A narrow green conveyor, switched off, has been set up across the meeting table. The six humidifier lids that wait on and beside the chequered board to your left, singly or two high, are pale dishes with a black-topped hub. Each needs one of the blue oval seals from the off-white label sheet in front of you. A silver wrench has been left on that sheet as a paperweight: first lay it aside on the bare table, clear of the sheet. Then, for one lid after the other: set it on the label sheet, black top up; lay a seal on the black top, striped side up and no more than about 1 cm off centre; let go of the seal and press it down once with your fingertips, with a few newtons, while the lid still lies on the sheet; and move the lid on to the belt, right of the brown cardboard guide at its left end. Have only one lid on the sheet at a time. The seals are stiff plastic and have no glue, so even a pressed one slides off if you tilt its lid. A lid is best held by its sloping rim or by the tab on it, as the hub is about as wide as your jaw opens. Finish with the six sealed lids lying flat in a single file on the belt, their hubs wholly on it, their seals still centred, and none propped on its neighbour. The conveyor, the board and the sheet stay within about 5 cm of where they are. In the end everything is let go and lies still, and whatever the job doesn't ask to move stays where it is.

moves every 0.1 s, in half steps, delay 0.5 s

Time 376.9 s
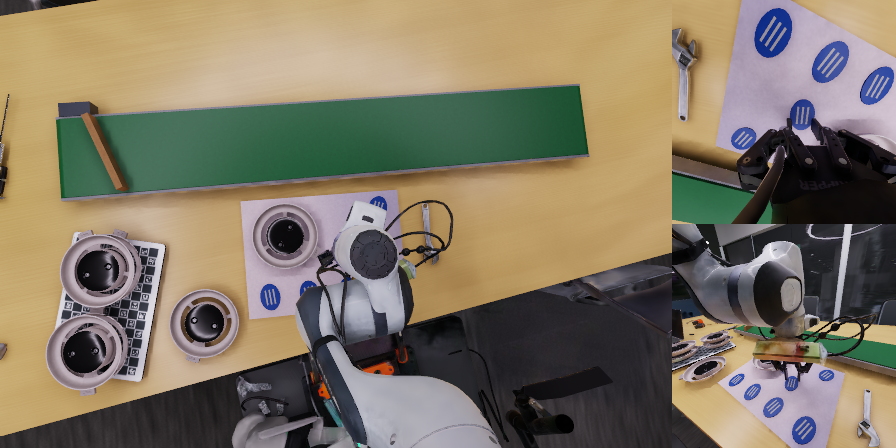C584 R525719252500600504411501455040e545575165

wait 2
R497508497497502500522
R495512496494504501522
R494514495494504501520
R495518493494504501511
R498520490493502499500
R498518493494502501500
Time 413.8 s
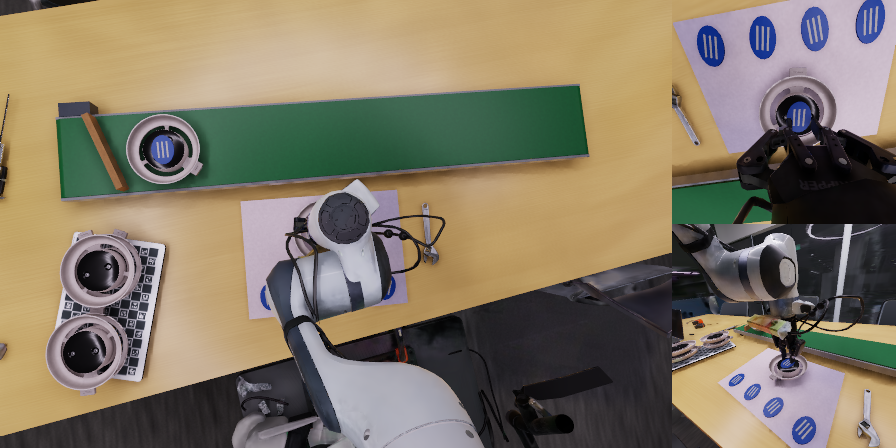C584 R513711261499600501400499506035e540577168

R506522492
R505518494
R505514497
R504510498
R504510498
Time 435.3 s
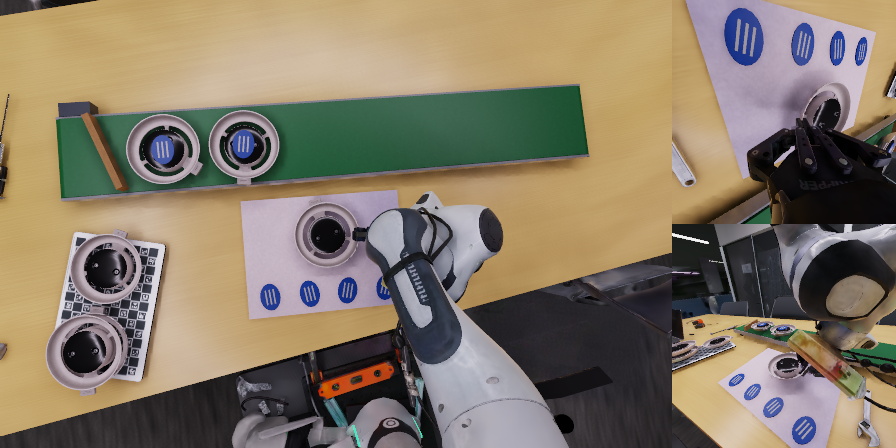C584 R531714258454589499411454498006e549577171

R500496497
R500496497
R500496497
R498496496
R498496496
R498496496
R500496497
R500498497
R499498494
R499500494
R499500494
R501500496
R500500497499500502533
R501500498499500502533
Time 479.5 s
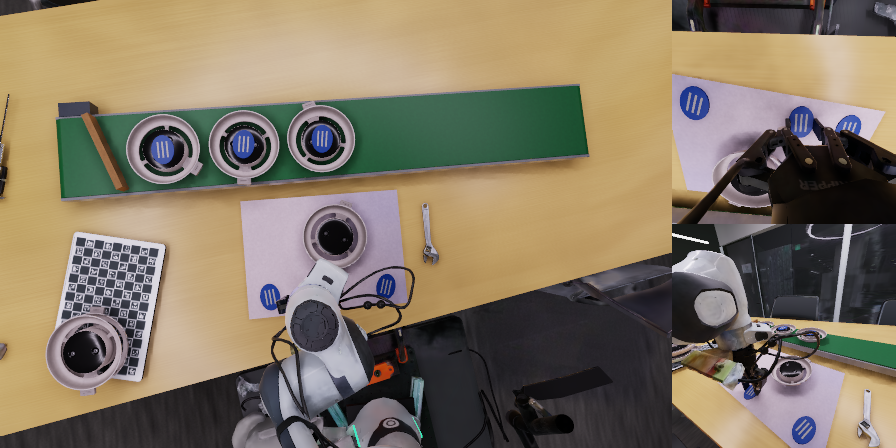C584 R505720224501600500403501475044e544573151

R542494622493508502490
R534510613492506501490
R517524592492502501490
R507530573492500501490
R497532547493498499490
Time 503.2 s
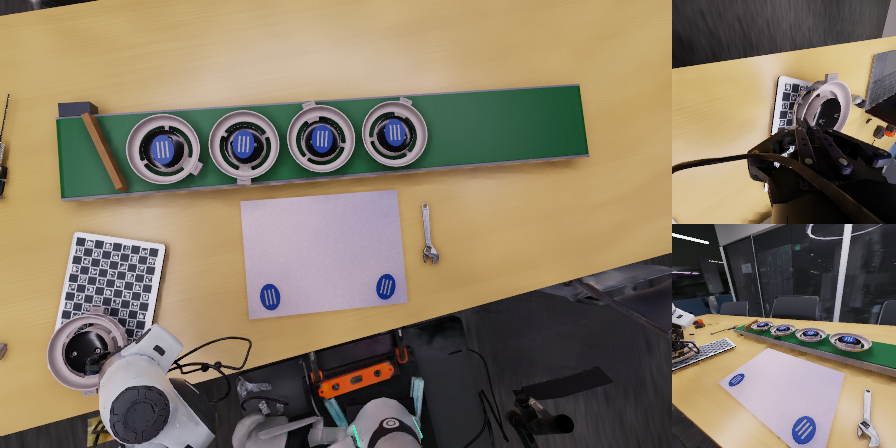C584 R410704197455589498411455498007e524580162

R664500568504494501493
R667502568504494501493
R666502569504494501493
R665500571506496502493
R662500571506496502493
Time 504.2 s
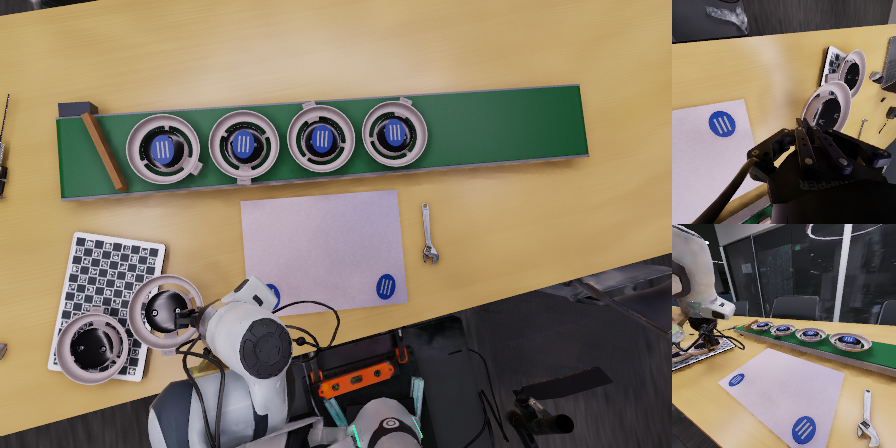C584 R456698221455589498411455500007e541572146

R658508576504494501493
R649510574504492501493
R641510575503492500493
R620518571503492500493
R603530570503492500493
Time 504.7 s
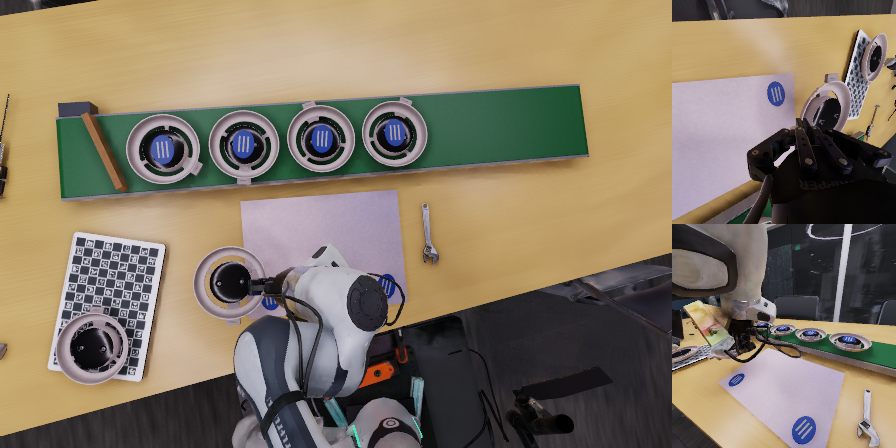C584 R484699233454589499411454501007e546572145

R577548558503492500493
R556560549501492498493
R530564535501492498493
R516560528501492498493
R508554528504494498493
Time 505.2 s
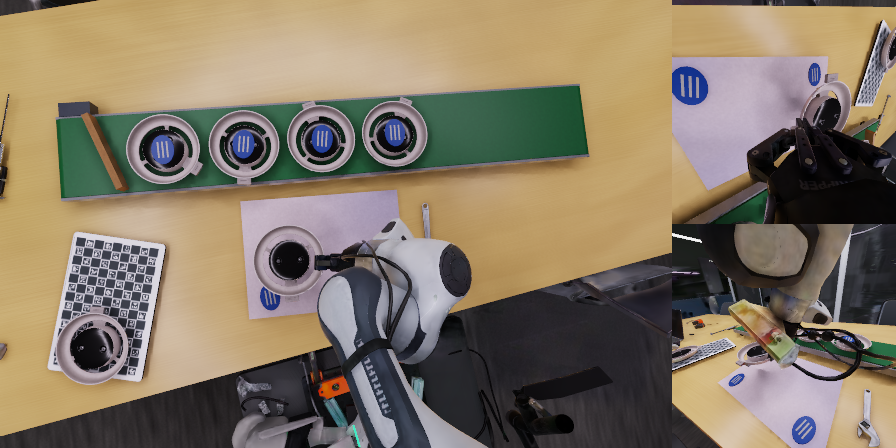C584 R512699244454589500411454501007e550572149

R504548529506496499493
R504542529508498499493
R501540530508498499493
R503532528508498499493
R500524528508498499493
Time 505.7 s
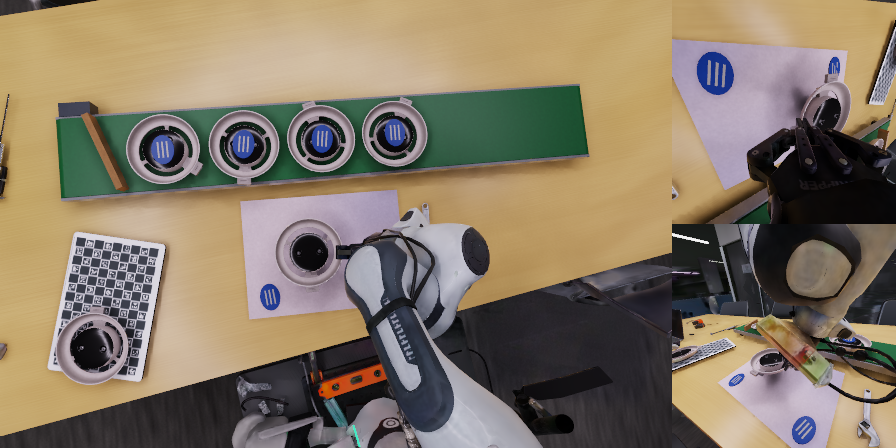C584 R520707248454589497411454501007e551573158

R500518528508498499493
R500514528508498499493
R498512527508500499493
R500514526508500499493
R498514522507498501493
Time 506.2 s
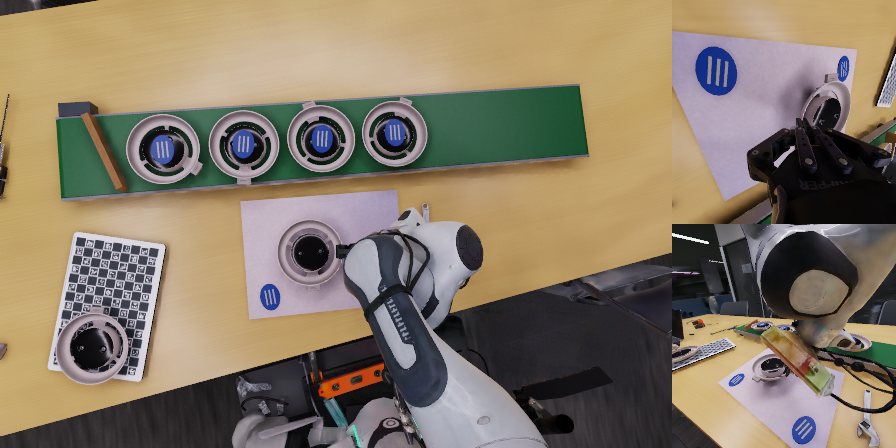C584 R521712248454589496411454500007e550574163

R499510514
R499506507
R500502503
hold
R501496498
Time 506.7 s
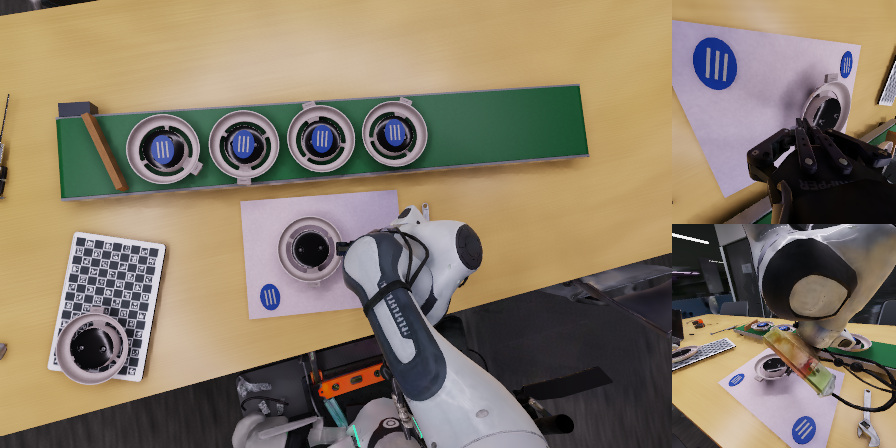C584 R521713250454589498411454499007e550575164

R501496498
R501496498
R501496498
R501496498
R500496497
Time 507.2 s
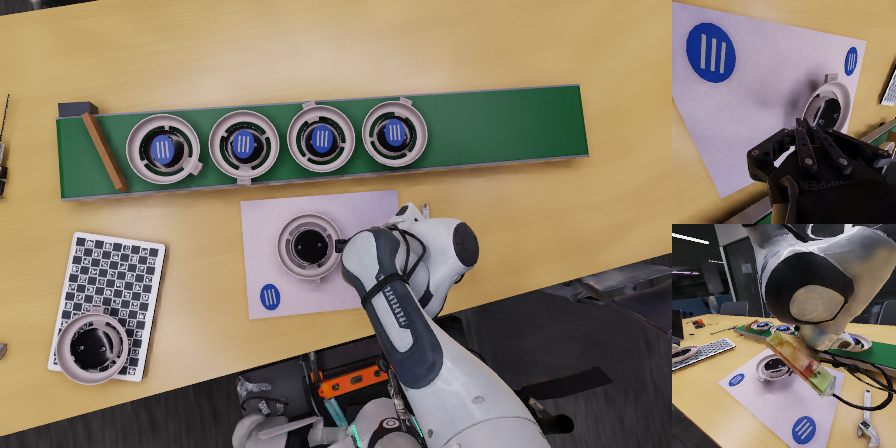C584 R521715252454589499411454497007e550576167

R500496497
R500496497
R500496497
R500496497
R500498497
R501498496
R501500496
R499500494
R499500494498500499533
R499500494498500499533
R501500496498500499532
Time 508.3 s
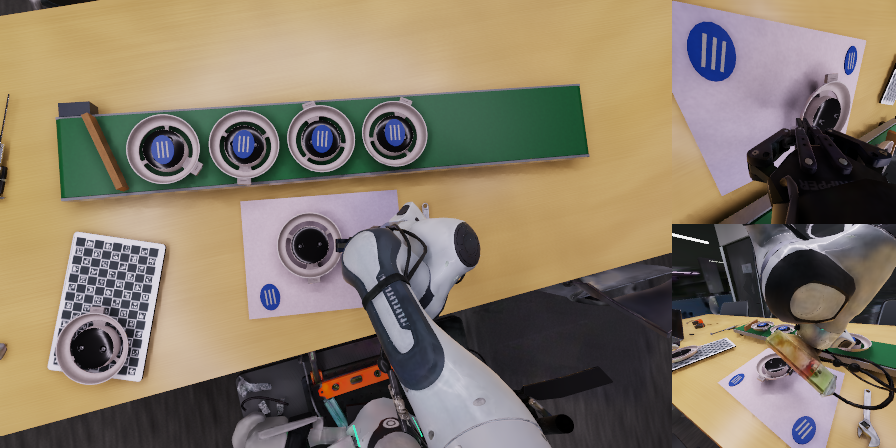C584 R521714252454589499411454497007e550576166

R501500496498500499523
R509484495497500500515
R519468495497500500506
R514444486498498493500
R509426476501496486500
R464438452502494476500
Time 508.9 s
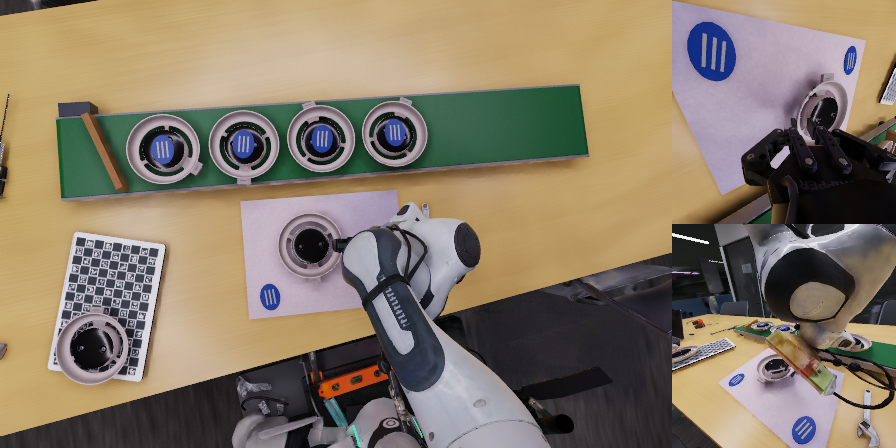C584 R521714252454589499411454497029e550575166

R421456429504490470500
R381480412504488464500
R366496411507488460500
R365506415510488459500
R366508421512488461500
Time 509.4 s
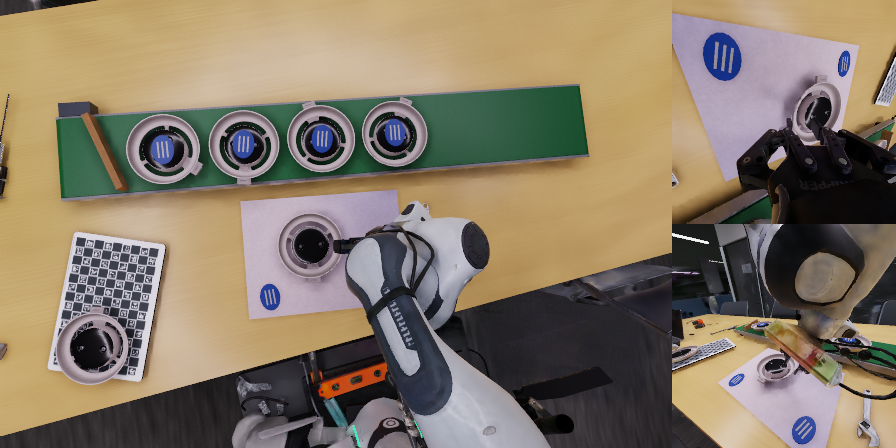C584 R522707251456590499410456495040e550574160

R378520431512488463500
R387532443512490466500
R418556464510492475500
R442578483508494481500
R465584502505498491500
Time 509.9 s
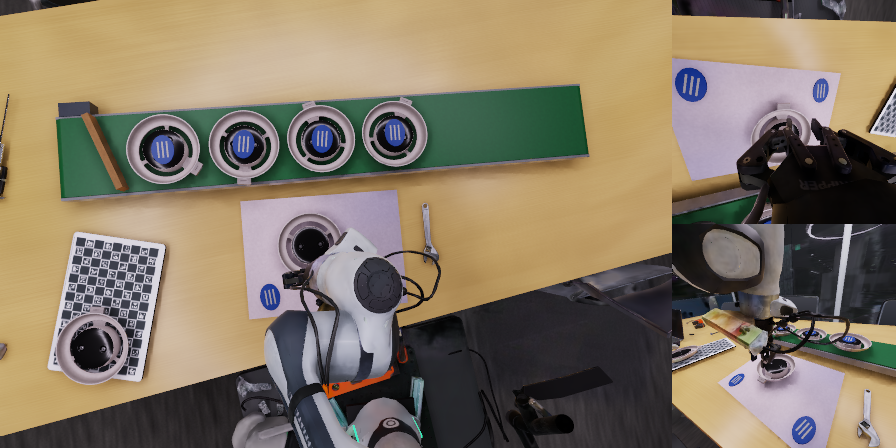C584 R499703234478597497404477485040e546572146

R475582511
R479560513
R481538513
R480518515
R480508515
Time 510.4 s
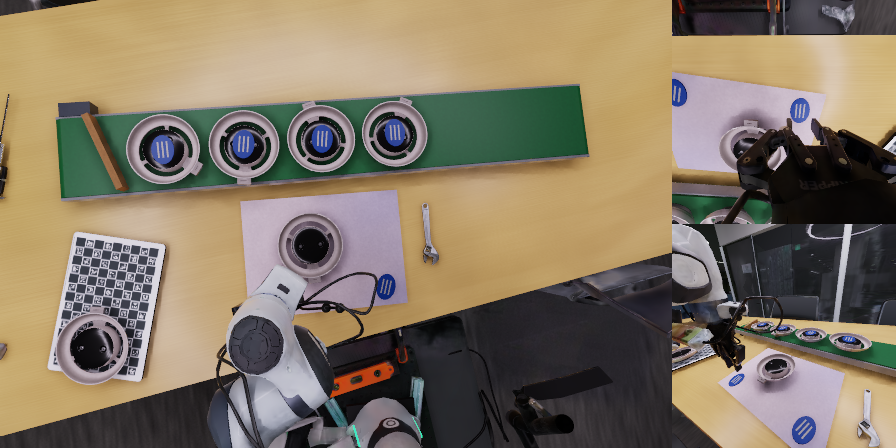C584 R484711223500600503403501477040e541572147

R480504515
R480504515
R483504512
R486506507
R492506504
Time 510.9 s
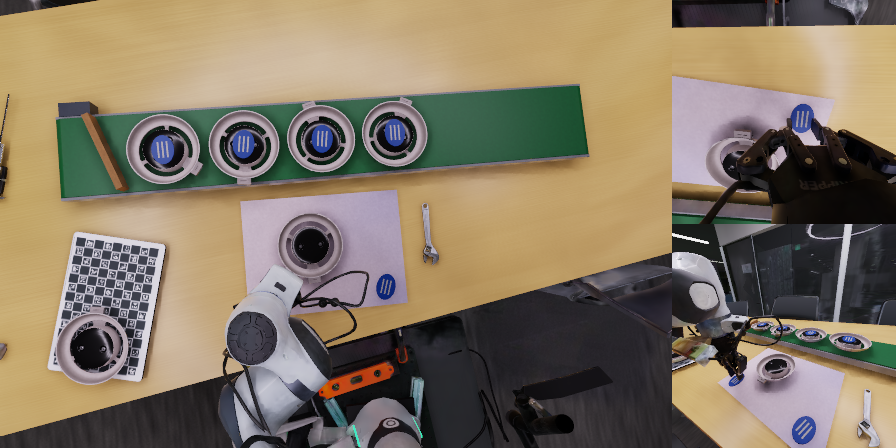C584 R484718222500600502403501477040e539574155

R496504502
hold
hold
R503496500
R503496500
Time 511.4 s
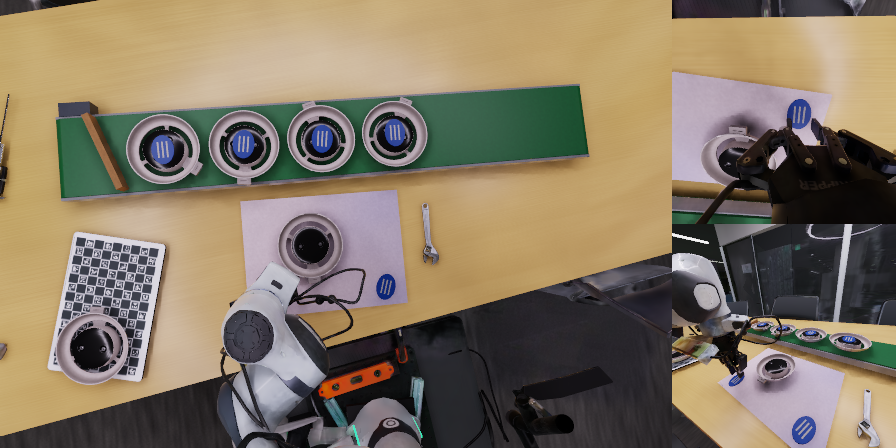C584 R481718224499600503403500478040e539574157

R503496500
R503496500
R503496500
R503496500
R503496500
R503496500
R503498497
R503498497
R503500497
R504500495
R502502494
R506506492498500499522
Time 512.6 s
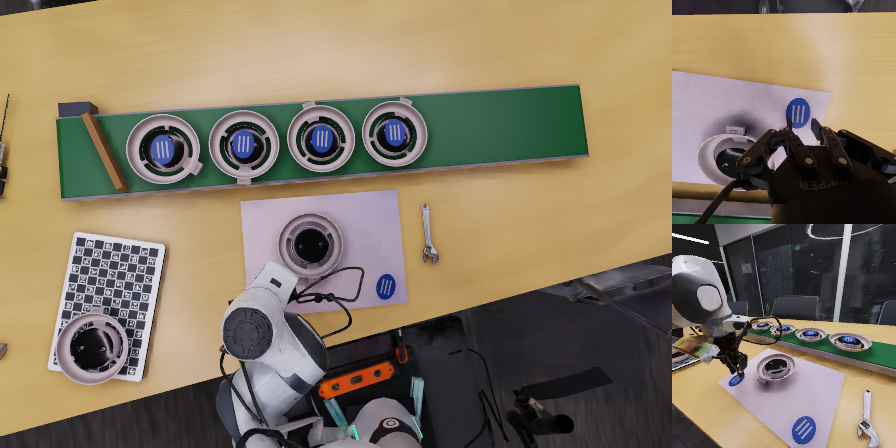C584 R481718225499600503403499478040e539574158

R509512492497502497522
R508510494497502497520
R506514492497502497511
R503516490494502498500
R502516491
R500520490494502498500
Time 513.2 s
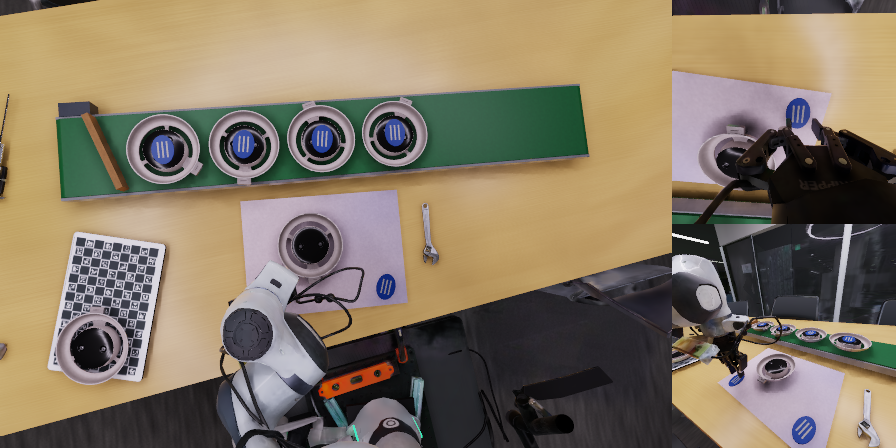C584 R481718224499600503403499478046e539574158

R500522487493502499500
R499522489493502499500
R499522489493502499500
R497524487493502499500
R496522489493502499500
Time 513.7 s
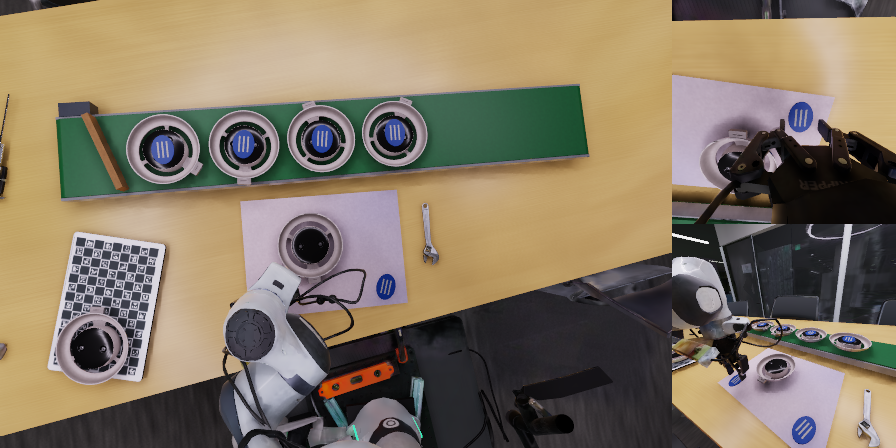C584 R482720223500600502402500478062e539574158

R497522487493502499500
R497524487493502499500
R496520489493502499500
R499526486491502498500
R500500500500500500500
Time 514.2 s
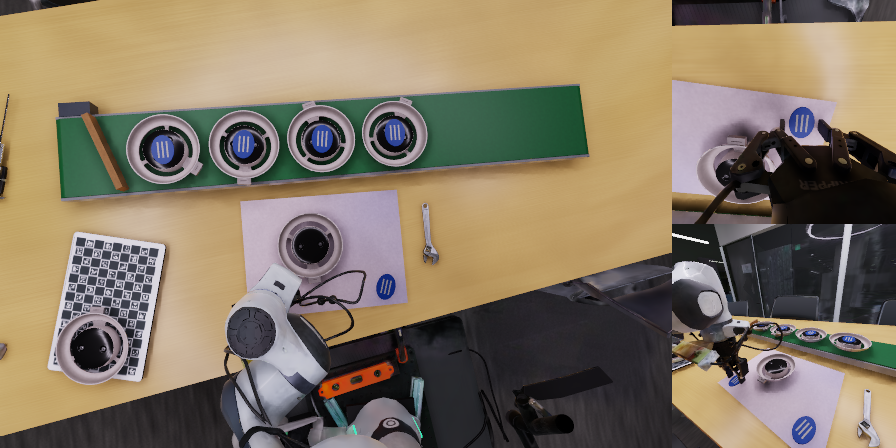C584 R483722222500600500402500478062e539575160

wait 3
R500502500500500500460
R500502500500500500460
R501502498500500500460
R507506501498502499460
R510508500498502499460
R510508500498502499460
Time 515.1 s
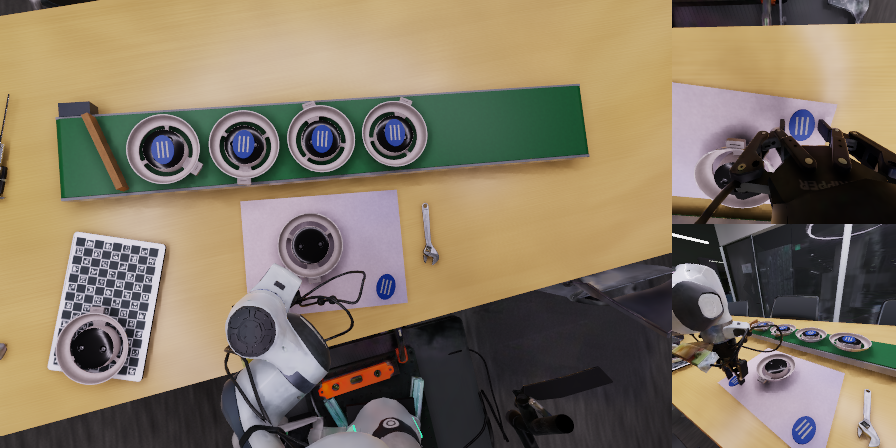C584 R483722221500600499402500478060e538575160

R508486499498502499460
R508464499
R513428506498506499490
R513396513499506502490
R535396552499506502490
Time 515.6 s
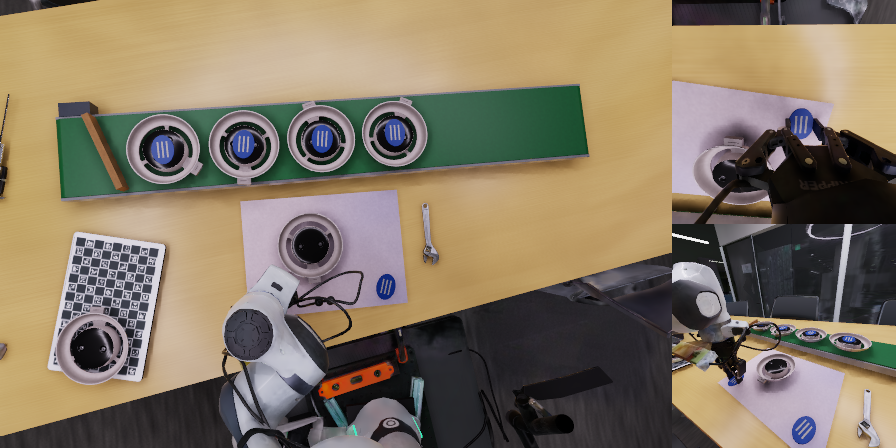C584 R482722221500600500403500477044e538575159

R555410584502508501490
R570442607500508503490
R575472616497508503490
R566494609495506503490
R555504603493504502490
